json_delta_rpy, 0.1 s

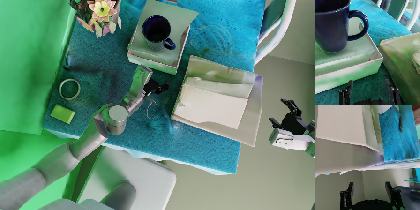R 586 -390 140, 51 53 -68, 78 5 62, 70. L 551 36 68, 84 -23 -49, -21 -97 10, 70. Camera 304 -74 968, 16 8 -98, 41 -91 -1

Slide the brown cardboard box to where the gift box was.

{"right": {"position": {"x": 1.0, "y": 1.5, "z": -11.7}, "rotation": {"roll": -0.4, "pitch": -0.7, "yaw": 0.6}}, "left": {"position": {"x": 1.6, "y": -2.7, "z": -3.6}, "rotation": {"roll": -0.6, "pitch": 0.4, "yaw": 0.0}}}
